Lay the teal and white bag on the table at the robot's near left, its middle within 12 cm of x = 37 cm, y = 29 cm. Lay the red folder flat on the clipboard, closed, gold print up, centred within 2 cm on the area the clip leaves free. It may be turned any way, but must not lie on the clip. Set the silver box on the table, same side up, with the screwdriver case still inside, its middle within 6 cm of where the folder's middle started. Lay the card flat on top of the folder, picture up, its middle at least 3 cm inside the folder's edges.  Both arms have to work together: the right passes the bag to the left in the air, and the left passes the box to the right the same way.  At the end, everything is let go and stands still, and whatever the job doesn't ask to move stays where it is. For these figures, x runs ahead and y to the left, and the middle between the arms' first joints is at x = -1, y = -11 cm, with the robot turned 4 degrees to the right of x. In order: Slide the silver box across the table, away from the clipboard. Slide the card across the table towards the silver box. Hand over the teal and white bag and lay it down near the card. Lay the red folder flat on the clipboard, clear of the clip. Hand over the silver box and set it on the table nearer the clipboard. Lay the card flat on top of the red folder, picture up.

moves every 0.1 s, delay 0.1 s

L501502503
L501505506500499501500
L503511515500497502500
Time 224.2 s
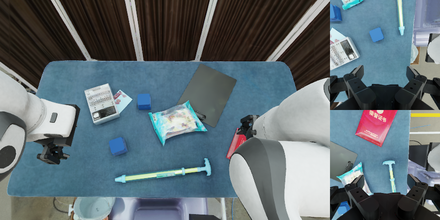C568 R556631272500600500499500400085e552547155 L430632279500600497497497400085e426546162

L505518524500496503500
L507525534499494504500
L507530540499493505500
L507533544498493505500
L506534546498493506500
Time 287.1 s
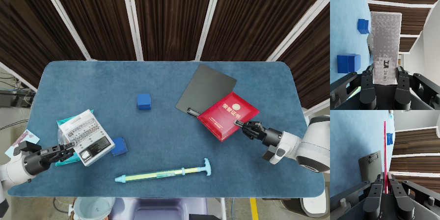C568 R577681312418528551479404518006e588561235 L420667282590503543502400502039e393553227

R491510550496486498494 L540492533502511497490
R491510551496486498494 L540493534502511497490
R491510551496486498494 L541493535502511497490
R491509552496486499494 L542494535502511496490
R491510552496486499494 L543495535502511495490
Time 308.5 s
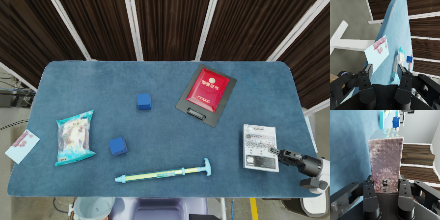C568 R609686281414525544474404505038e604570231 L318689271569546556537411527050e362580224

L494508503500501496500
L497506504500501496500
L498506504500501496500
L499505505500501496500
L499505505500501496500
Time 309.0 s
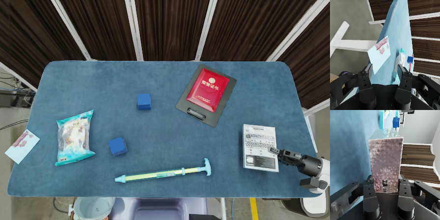C568 R609686281414526544474404505038e604570231 L317689271569546556537411527050e361582224

L498505505500501497500
L498504504
L498502503
L498500502
L499498501
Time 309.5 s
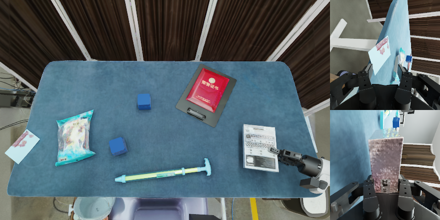C568 R609686281414526544474404505038e604570231 L317691272571544555534410527050e360585225

L500498500
L501498500
L502499500
L502499501
L502499501
L502499500
L502499500
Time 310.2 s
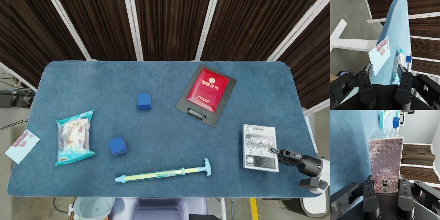C568 R609686281414526544474404505038e604570231 L316691272571543555534410527050e360585225

L501499499
L501499499
L501499499
L501499500
L502499500
L502499500
L502499500
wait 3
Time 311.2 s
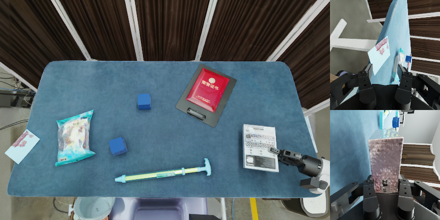C568 R609685281414526544474404505038e603570231 L316691272571543555534410527050e360585225

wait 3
R501504501 L498504501501500499500
R501507501 L498507502503500497500
R501515502 L497515503506500492500
R501523503 L496523505510500487500
R501530504499500498490 L495531505514500482500
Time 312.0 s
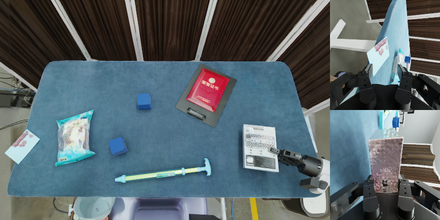C568 R609686281414526544474404506038e604570231 L317691273572541557532409526050e359587224

R502535505499500495490 L492538505517501479500
R503532506499500489490 L493540505517501478500
R504527506498499484490 L495540506517502478500
R504519505497499479525 L502532510514502482500
R505518503495500474525 L507524513512503486500
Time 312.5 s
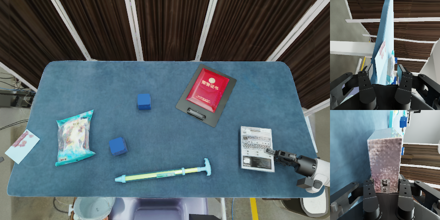C568 R609692282416533543467406507038e603570232 L319702275576513563510401509050e351608219

R509519500493501474540 L514512516508503491500
R509513497495500478534 L518503519505503494500
R512504494497500486526 L517497517503503497500
R517500490499500491518 L516495515502502498500
R520490489500500494509 L512495509502501498460
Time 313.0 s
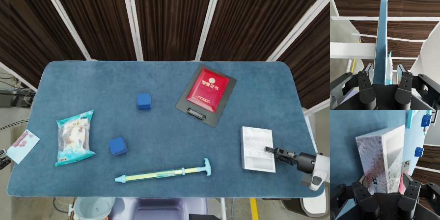C568 R612695283426554541446417513073e595563232 L325708282578502562501400501050e350620219

R522483488500499496500 L508496504501500499460
R520471489499499497500 L503497499501499499460
R518462490 L500498497501499500461
R516463492 L499498497501499500470
R517462492 L499495497501499500479
